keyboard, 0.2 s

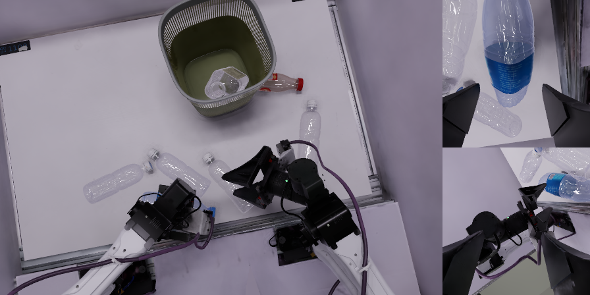R 28 778 -17, -82 50 28, 33 81 -49, 76. L -153 927 -94, 15 99 -4, -14 -2 -99, 85. Camera 1030, 0 100 9, 100 0 0

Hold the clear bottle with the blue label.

L> d3 f22
